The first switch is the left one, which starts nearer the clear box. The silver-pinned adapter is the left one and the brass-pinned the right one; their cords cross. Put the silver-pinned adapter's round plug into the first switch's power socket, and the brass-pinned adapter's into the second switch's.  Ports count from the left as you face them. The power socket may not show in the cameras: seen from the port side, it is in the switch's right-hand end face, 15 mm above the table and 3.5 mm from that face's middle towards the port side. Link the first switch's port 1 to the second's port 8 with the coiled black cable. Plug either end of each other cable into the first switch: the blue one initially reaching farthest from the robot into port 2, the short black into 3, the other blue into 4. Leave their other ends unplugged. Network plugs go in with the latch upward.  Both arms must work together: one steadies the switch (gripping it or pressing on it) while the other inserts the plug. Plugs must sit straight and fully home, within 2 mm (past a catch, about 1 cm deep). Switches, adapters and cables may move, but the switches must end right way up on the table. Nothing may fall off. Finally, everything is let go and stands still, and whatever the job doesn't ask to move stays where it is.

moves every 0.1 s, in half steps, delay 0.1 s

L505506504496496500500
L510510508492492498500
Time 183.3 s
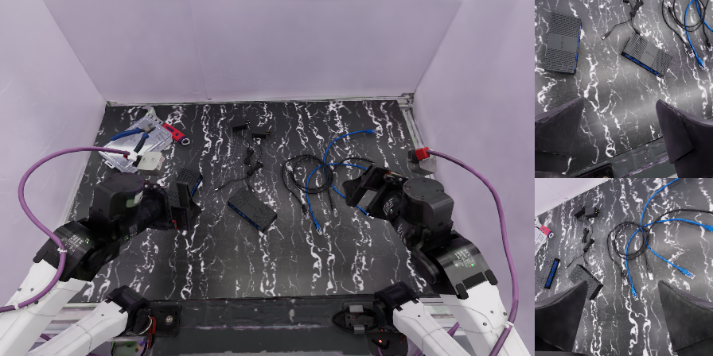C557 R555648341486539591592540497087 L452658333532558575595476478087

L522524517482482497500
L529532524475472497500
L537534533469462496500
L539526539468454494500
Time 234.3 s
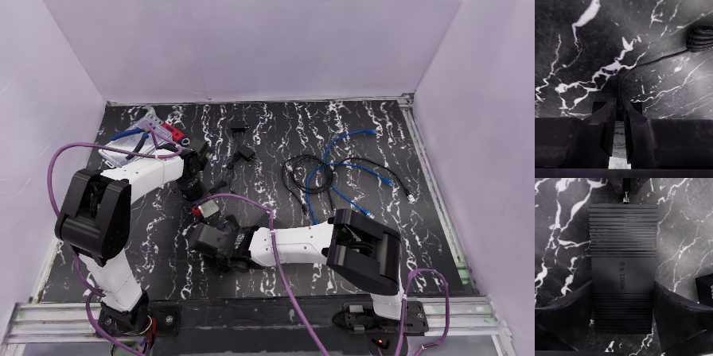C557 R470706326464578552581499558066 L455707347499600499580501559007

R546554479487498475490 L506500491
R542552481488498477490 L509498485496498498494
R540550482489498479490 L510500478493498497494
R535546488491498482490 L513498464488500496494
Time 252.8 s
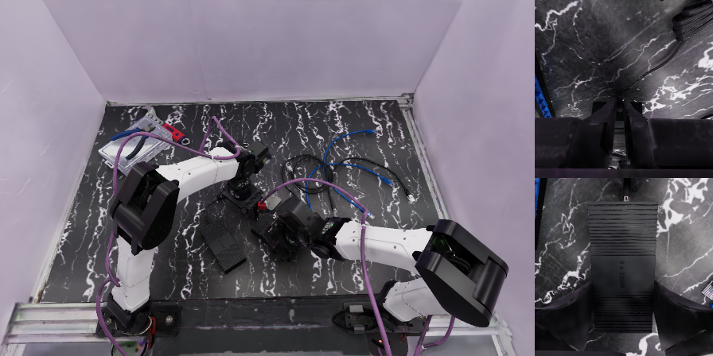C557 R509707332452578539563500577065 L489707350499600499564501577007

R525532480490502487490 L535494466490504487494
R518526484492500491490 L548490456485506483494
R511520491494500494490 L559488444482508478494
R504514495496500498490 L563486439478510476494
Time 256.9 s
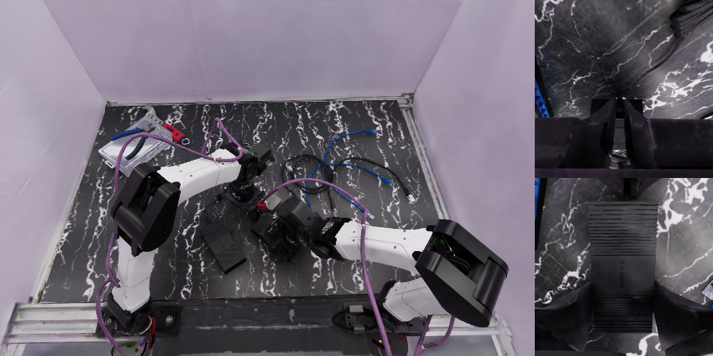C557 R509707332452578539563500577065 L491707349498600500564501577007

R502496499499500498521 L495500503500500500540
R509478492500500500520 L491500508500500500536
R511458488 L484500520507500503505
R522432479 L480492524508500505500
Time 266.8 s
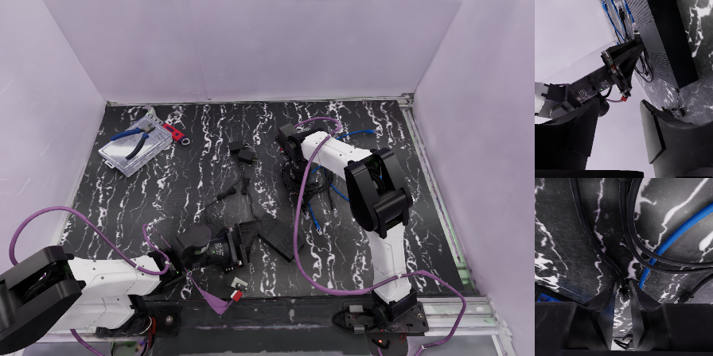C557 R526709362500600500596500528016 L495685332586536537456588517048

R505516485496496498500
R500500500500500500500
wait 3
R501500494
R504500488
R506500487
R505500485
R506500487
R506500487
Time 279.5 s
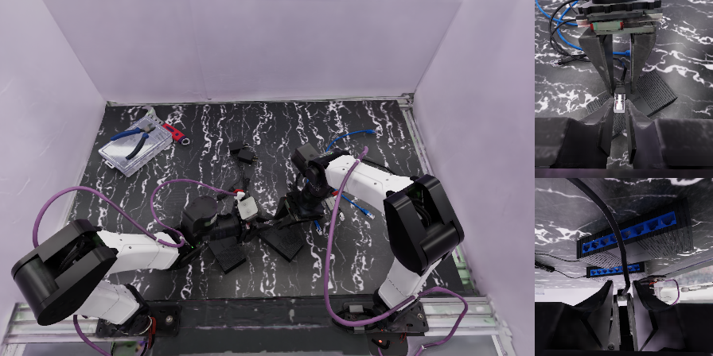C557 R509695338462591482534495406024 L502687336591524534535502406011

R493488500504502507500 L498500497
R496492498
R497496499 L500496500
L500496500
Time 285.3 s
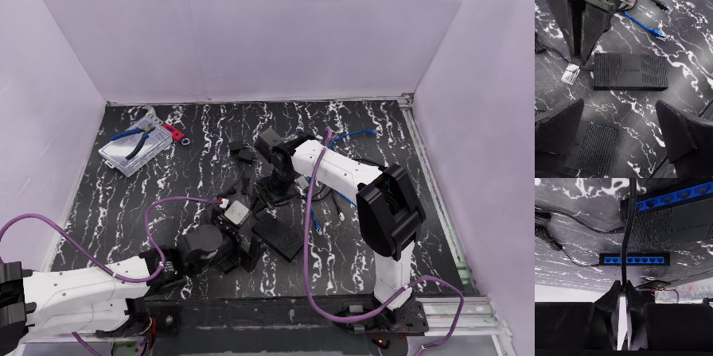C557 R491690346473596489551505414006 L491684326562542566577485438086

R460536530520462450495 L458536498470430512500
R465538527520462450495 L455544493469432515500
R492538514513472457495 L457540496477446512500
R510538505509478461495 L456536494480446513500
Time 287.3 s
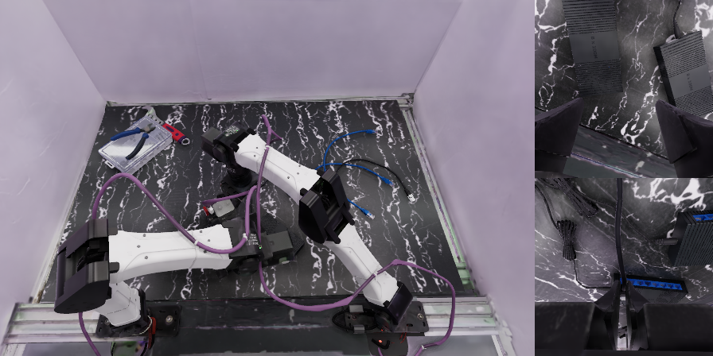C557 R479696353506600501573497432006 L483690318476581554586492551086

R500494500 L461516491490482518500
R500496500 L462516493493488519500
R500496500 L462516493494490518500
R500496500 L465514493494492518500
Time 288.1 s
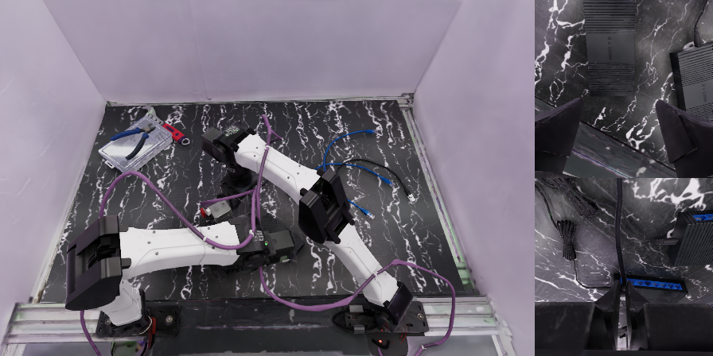C557 R479696353506600501573497432006 L479692317467581548582499558086

R500496500 L492500498
R498496501 L494500499
R498494501
R497494502
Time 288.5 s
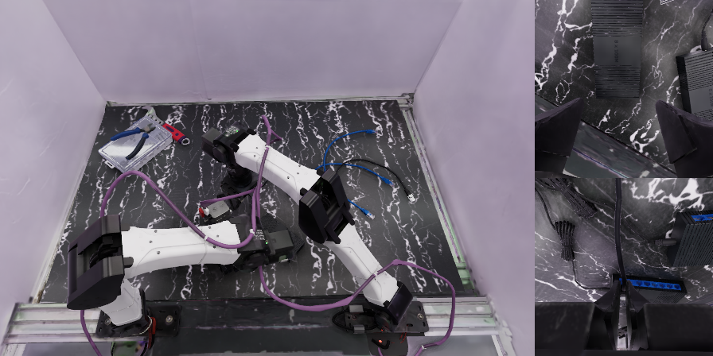C557 R479696353506600501573496432006 L478692317465581547581501558086

R497494502
R497496502
hold
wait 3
R500510500 L499510498
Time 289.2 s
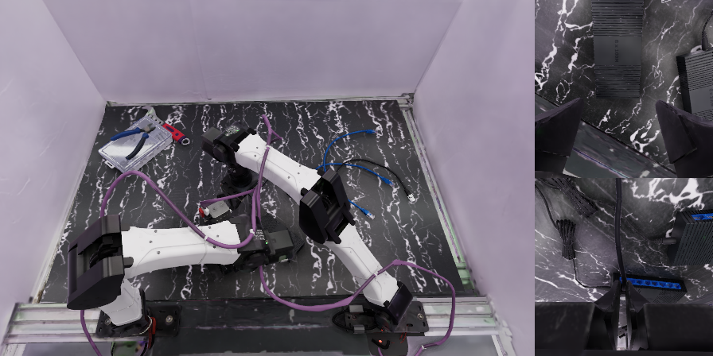C557 R479695353505600501573497432006 L478692317465581547581501558086

R506522501499498503495 L496518498502500499500
R509540499 L494534499
R509548499 L497542499502498499500
R502546503 L504542502
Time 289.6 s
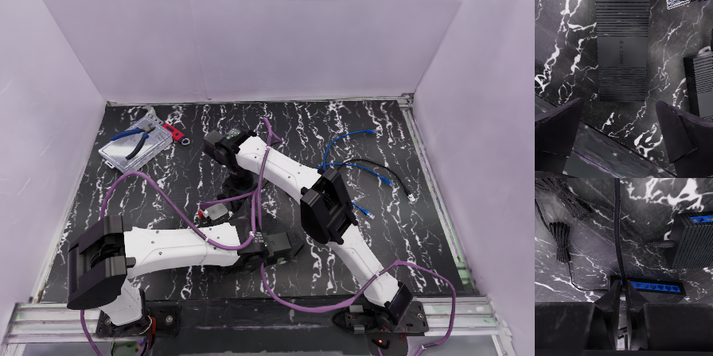C557 R480698352506600500573496432006 L476695316463581547581503558086

R500534507 L509530504502498496500
R496526509 L509530504
R497520507 L508530505
R499518503 L507530503
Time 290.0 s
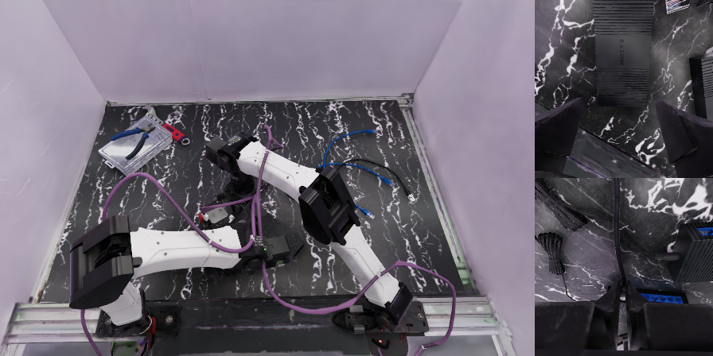C557 R480703352505600501573497432006 L476699316464581547581502558086

R502520499 L504530502
R501520497 L507528503
R500516496 L504528502
R499512494 L504526502
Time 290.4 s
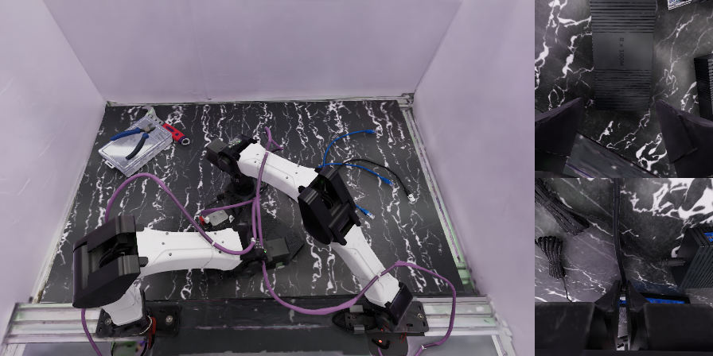C557 R480705352504600501573498432006 L476702316464581547581502558086

R501512494 L504520502
R504510495 L504514502
R505510497 L504510502
R504508495 L504510502
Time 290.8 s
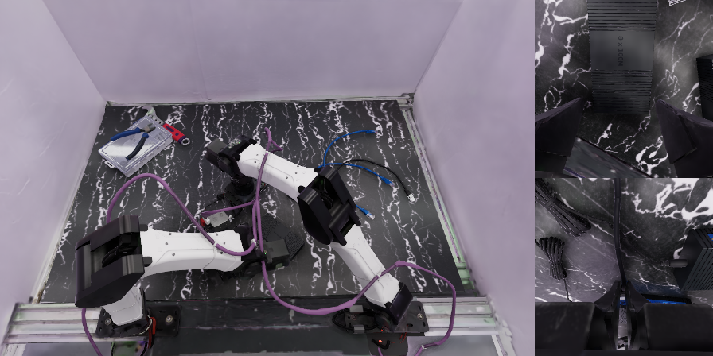C557 R479705352504600502573499432006 L476703316464581547581502558086

R504508495 L503510501
R503506498 L501510502
R502504499 L501508502
L501506502
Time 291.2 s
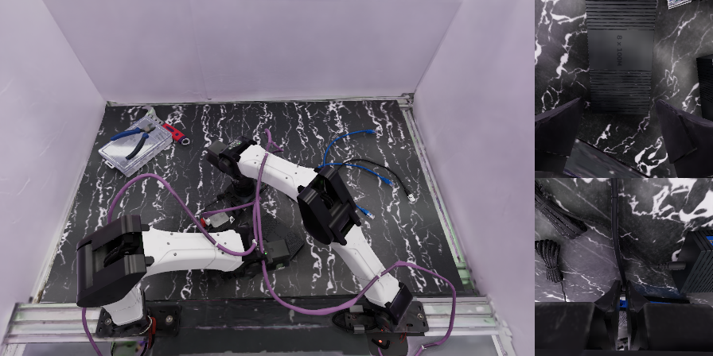C557 R480706352504600501573498432006 L476704316464581547581502559086

hold
hold
hold
hold
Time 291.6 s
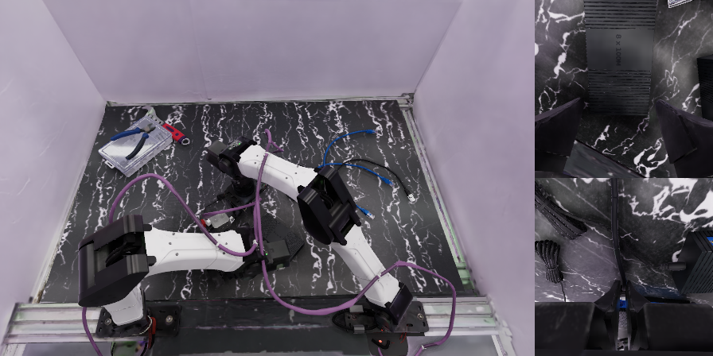C557 R480706352504600501573498432006 L477705316464581547581501559086

hold
R502500496498506501495 L498498501500500500460
R502502492497514502495 L498498501500500500460
R499502491497514502495 L498498501500500500465
R493500493497512502495 L498498501500500500476
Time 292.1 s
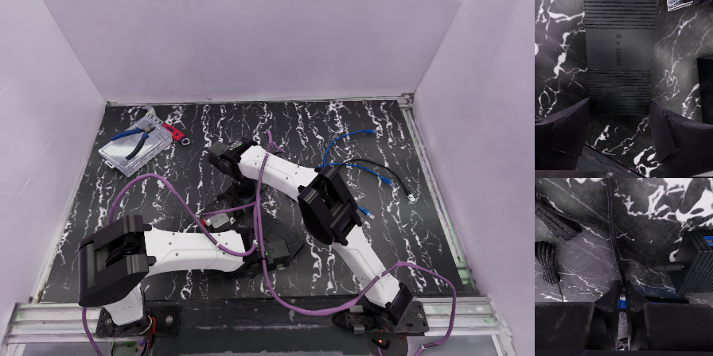C557 R481707351504600500572497431006 L477705316464581547581501559065

R491500496499508503495 L498500501500500500476
R491500496 L500500500500500500476
R490500495 L500506496497500499490
R489500493 L499510491494498499490
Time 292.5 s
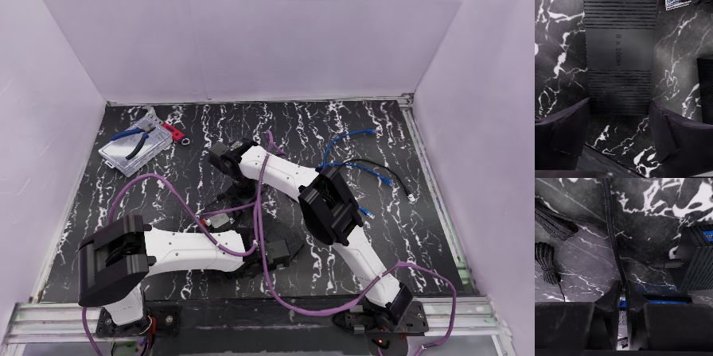C557 R480706351503600500570498428006 L477705316464581547581501559065

R487500491 L500520486492498498490
R487500491 L499528479487496499490
R486500490 L500532477485496498490
R486500490 L500538474483496499490
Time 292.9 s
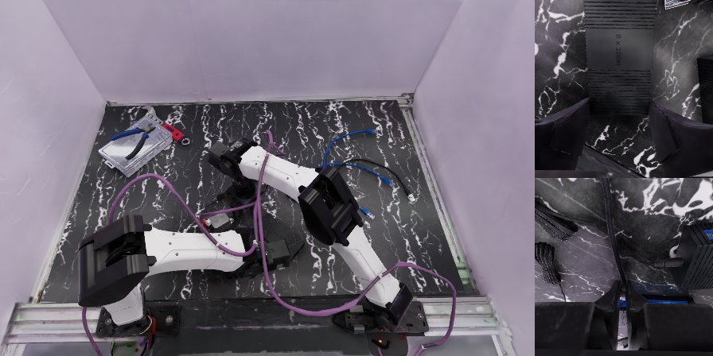C557 R480706351503600500569498428006 L477705316464581547581501559065

R487500491 L499542472482496497490
R487500491 L499546468480496498490
R487500491 L499552465477494498490
R486500492 L498554463476494499490
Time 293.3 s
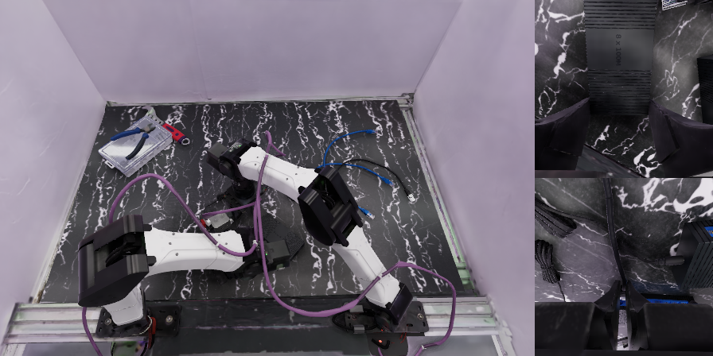C557 R479706350503600500569498428006 L477705316465581547581501559065

R485500491 L498558459474494500490
R488500496 L498558459474494500490
R493504497 L498558459476494499490
R497504499 L498558459476494499490
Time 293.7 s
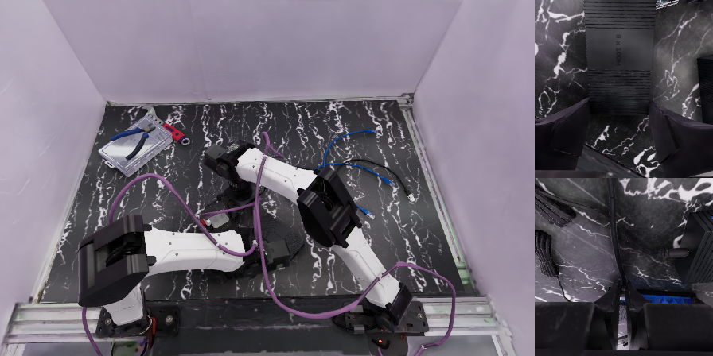C557 R478706349502600500569499428006 L477705316465581547581501559065

R497504499 L498558459476494499490
R497504499 L498558459474494500490
R497504499 L498558459474494500490
R499506498 L498558459474494500490
R501508497 L498558459476494499490
R501510497 L498558459476494499490
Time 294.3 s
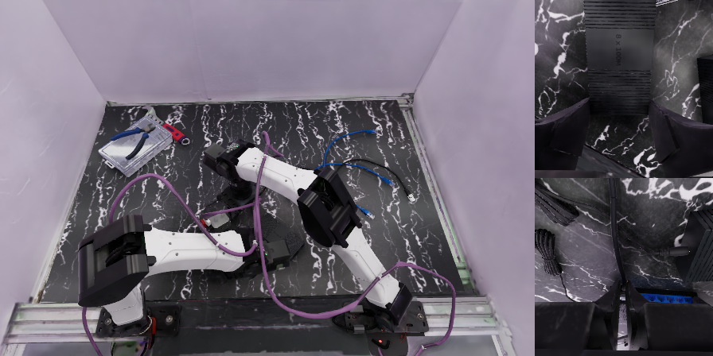C557 R477705349502600501569499427006 L477705316465581547581501559065

R501508497 L498558459476494499490
R501508497 L498558459474494500490
R501510497 L498558459474494500490
R502508499 L498558459474494500490
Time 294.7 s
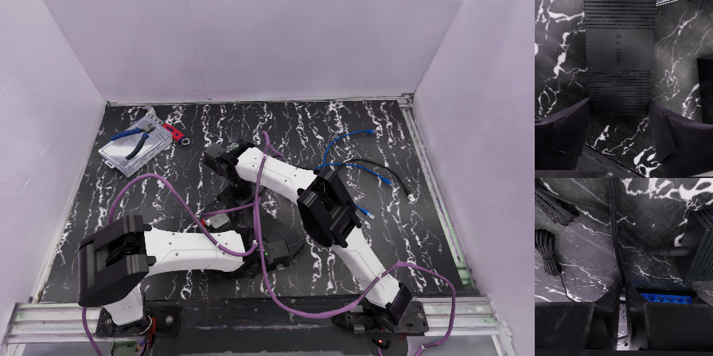C557 R477705349503600501569499427006 L477705316465581547581501559065

R502508499 L498558459476494499490
R501508497 L498558459476494499490
R500504500 L498558459474494500490
L498558459474494500490
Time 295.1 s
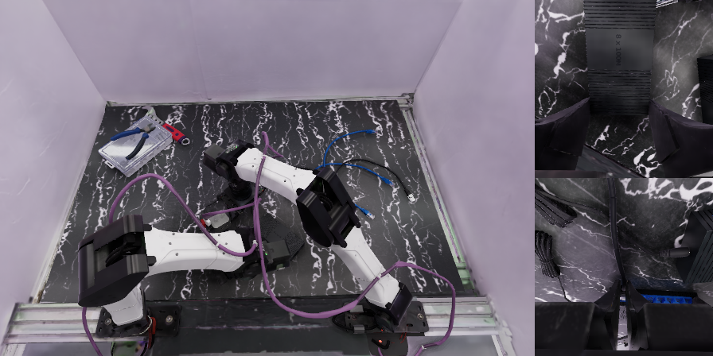C557 R477706349503600500569498427006 L477705316465581547581501559065

L498558459474494500490
R500502500498504501495 L498558459474494500490
R501502502498506501495 L498558459474494500490
R499500503498506501495 L498558459476494499490
R500500504 L498558459476494499490
R499500506 L498558459474494500490
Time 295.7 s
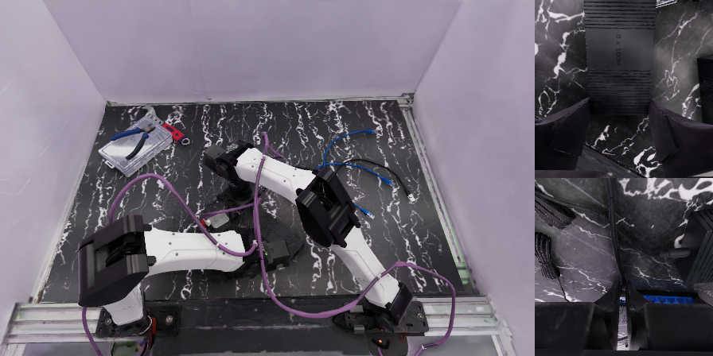C557 R477706349503600500568498427006 L477705316465581547581501559065

R497500507 L498558459474494500490
R497498507 L498558459474494500490
R495498508 L498558459474494500490
R497498507 L498558459474494500490
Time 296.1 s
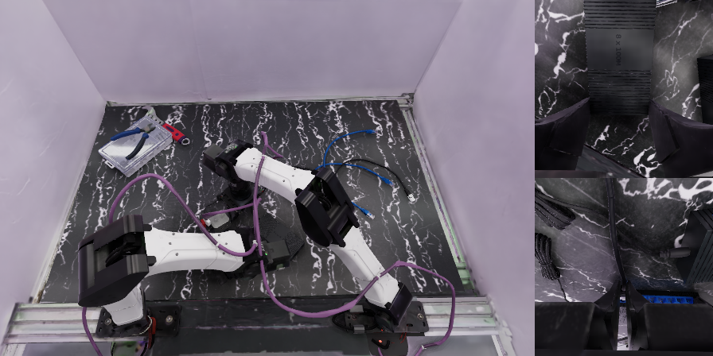C557 R477706349504600499568497426006 L477705316465581547581501559065

R497498507 L498558459474494500490
R497498507 L498558459476494499490
R497498507 L498558459474494500490
R497498507 L498558459474494500490
R497498507 L498558459474494500490
R496498505 L498558459474494500490
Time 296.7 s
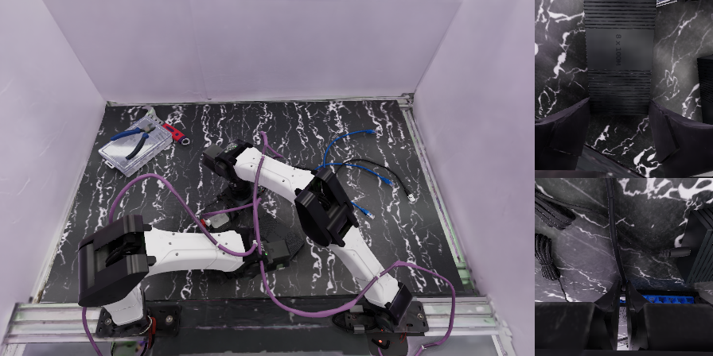C557 R477706349504600499567497426006 L477705316465581547581501559065

R496498505 L498558459474494500490
R499498506 L498558459474494500490
R501500506 L498558459476494499490
R500500504 L498558459474494500490
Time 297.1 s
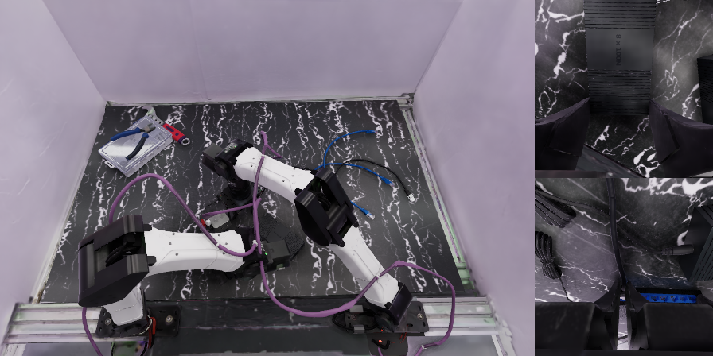C557 R477706349503600498567497426006 L477705316465581547581501559065

L498558459474494500490
R501498497502502499495 L498558459474494500490
R501498494 L498558459474494500490
R501500494500506500495 L498558459474496500490
R503502493497510502495 L498558459474496500490
R504502491493514507495 L498558459474496500490
R504504488489518512495 L498558459474496500490
R502506485488520515495 L498558459474498500490
R501506483486520516495 L498558459474498500490
